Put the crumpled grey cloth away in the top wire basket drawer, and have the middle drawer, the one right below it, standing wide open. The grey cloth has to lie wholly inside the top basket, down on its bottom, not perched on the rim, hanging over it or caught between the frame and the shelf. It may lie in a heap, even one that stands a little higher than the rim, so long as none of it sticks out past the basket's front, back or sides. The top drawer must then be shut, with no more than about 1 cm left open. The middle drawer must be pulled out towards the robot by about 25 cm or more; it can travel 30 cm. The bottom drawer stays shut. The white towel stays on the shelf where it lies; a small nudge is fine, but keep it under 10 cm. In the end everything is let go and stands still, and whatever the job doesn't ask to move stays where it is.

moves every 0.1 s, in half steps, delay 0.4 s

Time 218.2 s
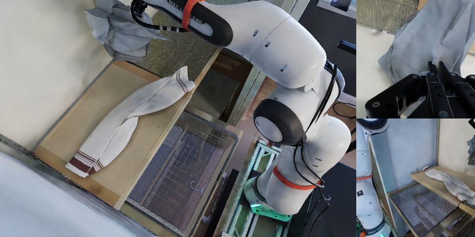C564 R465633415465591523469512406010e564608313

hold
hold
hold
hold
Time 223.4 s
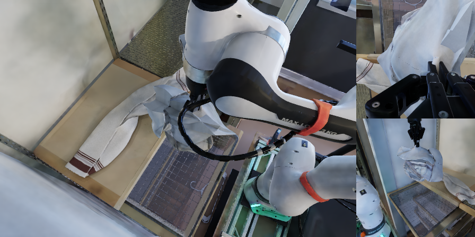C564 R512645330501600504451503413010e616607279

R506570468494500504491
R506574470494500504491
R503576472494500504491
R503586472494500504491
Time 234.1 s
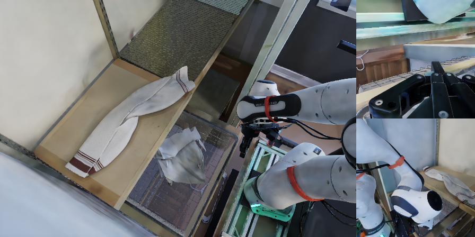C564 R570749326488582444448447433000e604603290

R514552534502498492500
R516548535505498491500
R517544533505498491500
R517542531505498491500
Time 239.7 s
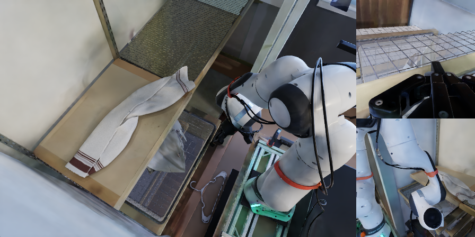C564 R537764346448580469472450418000e574606316

R422514559519496532500
R416516559519496533500
R426516554518496529500
R423518555518496529500
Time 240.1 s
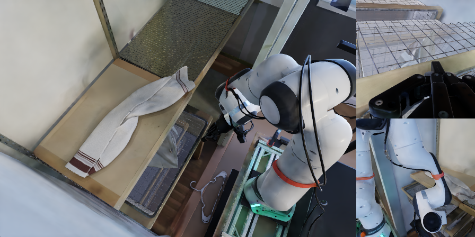C564 R527764353436573476480454413000e570609320

R424518553517496526500
R429518548515496526500
R435520544511496518500
R443520538508498513500
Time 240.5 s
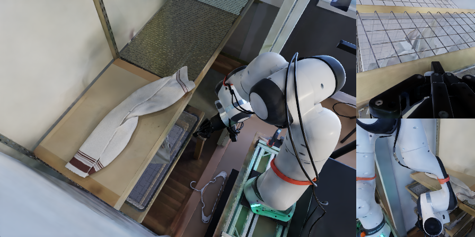C564 R517763359425564483487460409000e566612325

R451520533505498510500
R464520526504498506500
R470520522503498505500
R472520520
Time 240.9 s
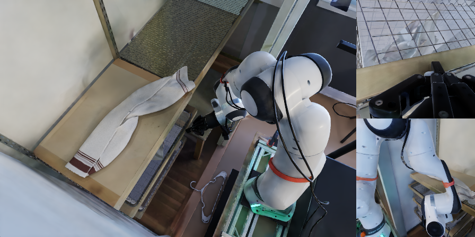C564 R508763364418556486492465407000e563616329

R473520518503498505500
R473520518503498505500
R471520518503498505500
R471520518
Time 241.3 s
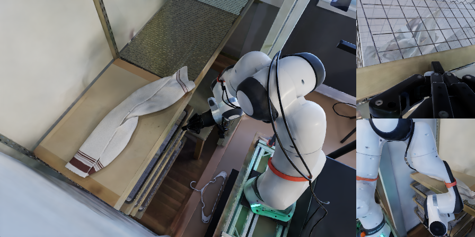C564 R504763367417554487493467406000e561617331

R475520517
R481520513
R484520511
R484520511
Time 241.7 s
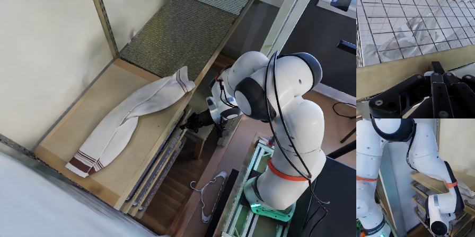C564 R502763368416552488493467406000e560618331

R484520511
R484520511
R484520511
R484520511
R484520511
R508530496494502498500
R533538481487504494500
R558546464480508489500
R557546460478506489500
R549566459478506489500
R538584462480504491500
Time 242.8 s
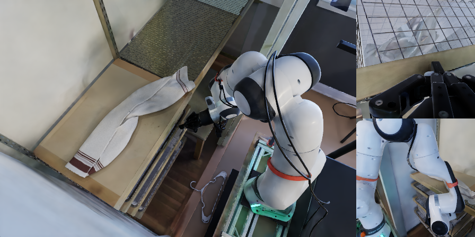C564 R501763369415552488493467406000e560619332

R531604462480504491500
R523594470481504494500
R509604480485504495500
R495610490490502499500
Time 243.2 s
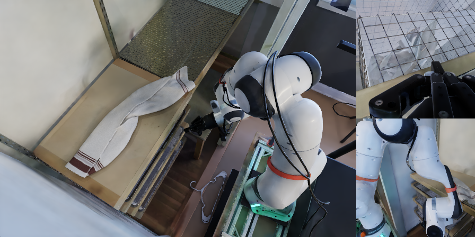C564 R508768365417554489487461409000e560620334

R488620492492502499500
R490608492494500500500
R477608499497498503500
R463604509502496507500
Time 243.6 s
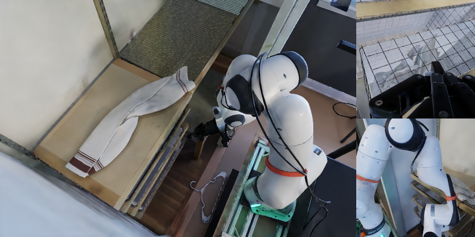C564 R511777362418555488483455413000e556627340

R450606517503496509500
R460594514504496508500
R455594515504496508500
R450592517504496506500
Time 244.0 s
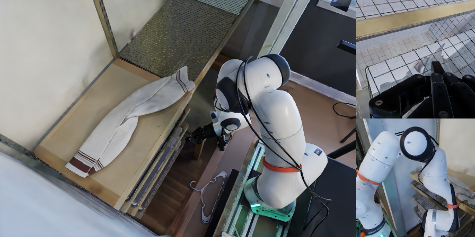C564 R508789362417554488482453414000e551637346

R450586517504496506500e460596519
R450586517504494506500e460594514
R454584512505494504500
R460582508504492499500
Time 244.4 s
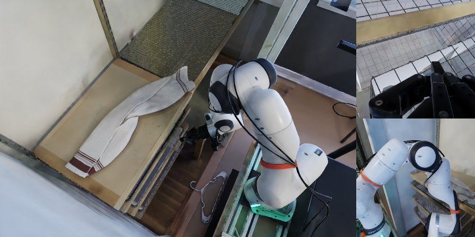C564 R501797366414550489484454413000e547647351

R472570497503492499500
R472562495503494499500
R468554500503494499500
R463550503503494499500
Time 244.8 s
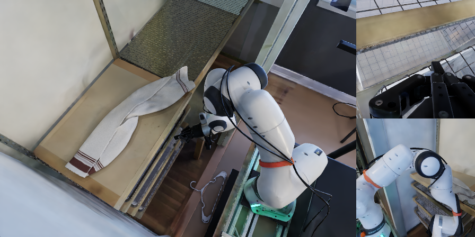C564 R493804371412547491486456411000e544656353

R464546501
R466542500e466546487
R471540499e467544485
R473538498500496500500
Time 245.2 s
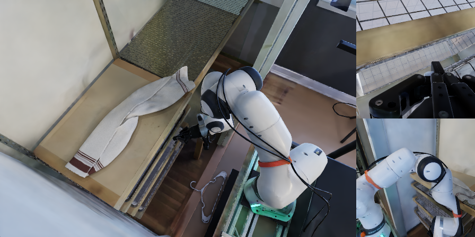C564 R491809372413548490486457411000e543661354

R476538496
R482534496
R487530494
R490528492
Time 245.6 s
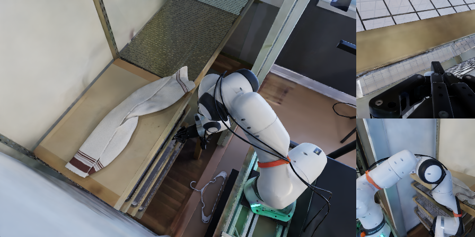C564 R488812374413547490487458410000e541664354

R492526491
R493524489
R493524489
R493522489
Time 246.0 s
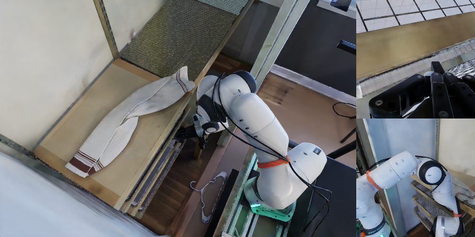C564 R486813375412547490488459410000e540666354

R497520491
R501516492
R504512493
R508510494
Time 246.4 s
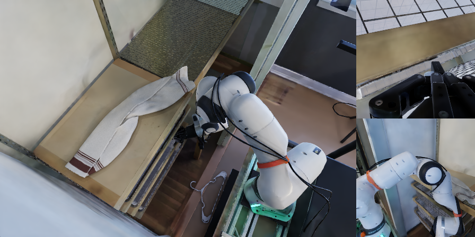C564 R485814375412547490488459410000e539667353

R510508495
R509504497
R505500497
hold
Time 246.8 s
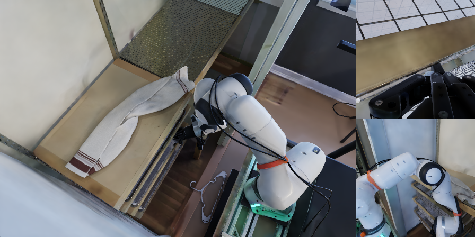C564 R484816374412547489489458410000e538669352

hold
hold
hold
hold
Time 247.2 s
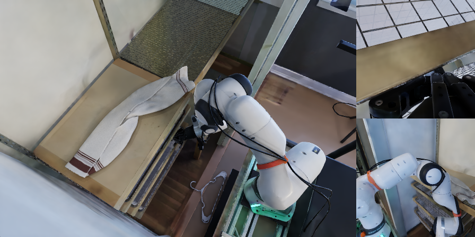C564 R485817374413547488489458410000e537670352

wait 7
R506504496
R513508494
R526512485
R538514479499500497500
R559518467498500493500
R577520458497500489500
R595524447497498484500e497492495
R608524441494496481500e496490494
R587524453495496484500
R590526450492494474500
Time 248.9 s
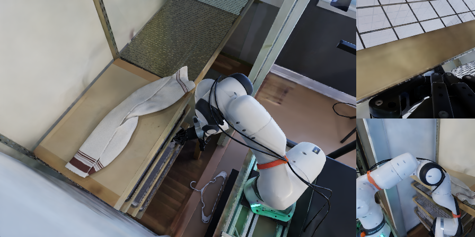C564 R488816372413547488489457410000e538669353

R595528449488490467500
R585526454488490467500
R592528450482490458500
R597528448480490453500
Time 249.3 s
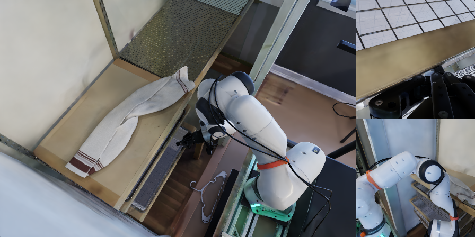C564 R498817366415551488485455412000e538667352

R583524458482492458500
R588524455481492456500
R596522451480492453500
R583520460483492461500
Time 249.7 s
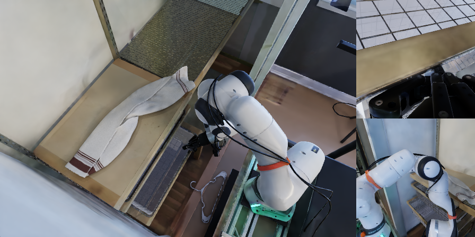C564 R507818360422560483482452414000e537664350

R588518457482492458500
R595518455481492456500
R580516463483492461500
R587516459482492458500
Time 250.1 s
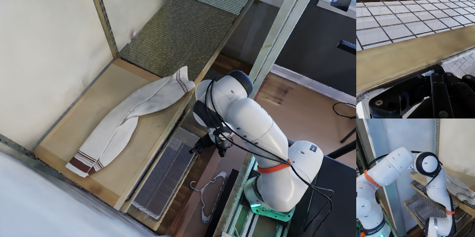C564 R517820354434570475476448418000e534660347

R592514457481492456500
R579512465485492463500
R581510464485492461500
R578510467485494463500
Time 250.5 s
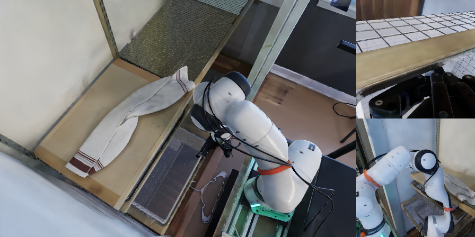C564 R527821349446578467470446421000e532659344

R578510467485494463500
R562510476488494471500
R559512481490494473500
R556512485492494474500
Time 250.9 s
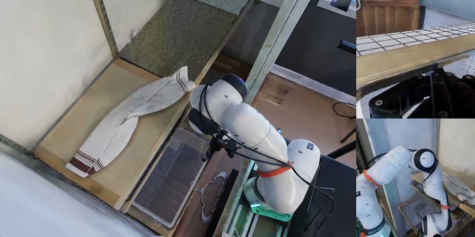C564 R536822343460582460463445425000e530659341

R553512486491494476500
R551512487493494477500
R548512488494494479500
R545512490494494479500
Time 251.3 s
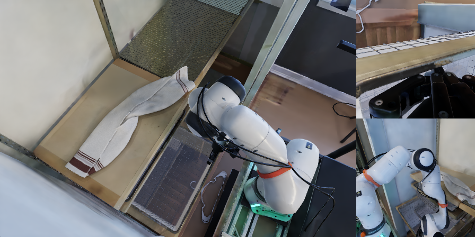C564 R542822339469583454458445428000e528659339

R545512492494494481500
R545512492494492481500e492516498
R542512493495492484500
R535512497498494487500
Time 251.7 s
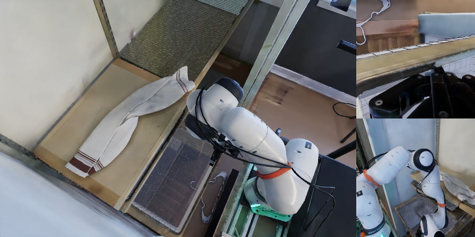C564 R546822337475584451455445430000e527660338

R530512499500494487500
R527512502499494489500
R525512502499494489500
R525512502499494489500
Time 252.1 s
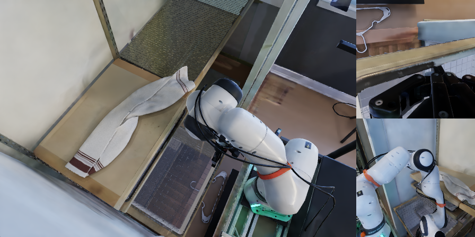C564 R549822335479583449453445431000e526660337

R524512504501494490500
R520512502501496492500
R514510502500496494500
R506508502
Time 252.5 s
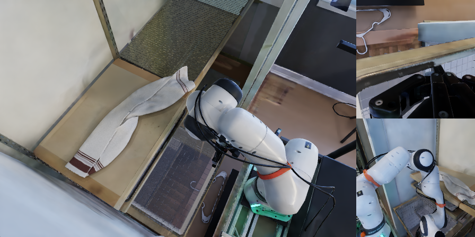C564 R550822335480583448453445431000e526660337

R501506503
R497504503
R497502503
R495500503
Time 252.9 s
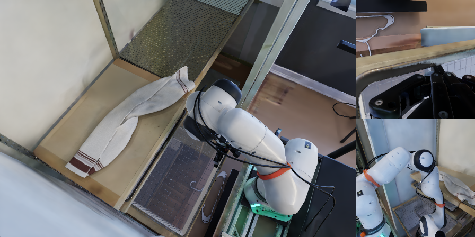C564 R552823335484584448452447430000e526661337

R495500503
R496498501
R496498501
R496498501
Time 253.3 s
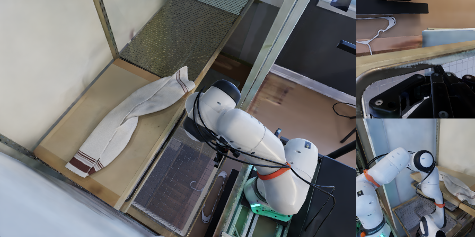C564 R553824335485584448452448429000e525661337

R496498501
R496498501
R496498501
R496498501
R496498501
R496498501
R496498501
R496498501
R484458511
R474418521
R462380521502502501525
R451350515504502501525
R445336501506502500540
R446330486506500500540
R446332478506500500540e587324408
R451336477507500498540e607328411
R466378481506502500540
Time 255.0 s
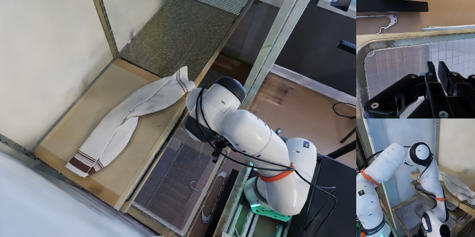C564 R549812341487585449451450429018e527651332

R482418484506502502537
R496456486503502503527
R508478490502500501518
R510488495503500499508
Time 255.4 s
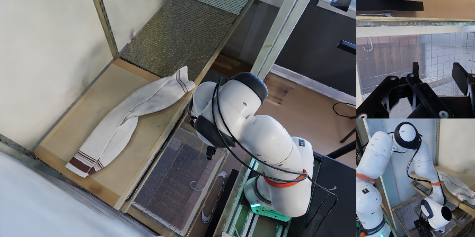C564 R541792340489587451451453427057e534631321

R507490498
R503490499
R498490499
R496492499
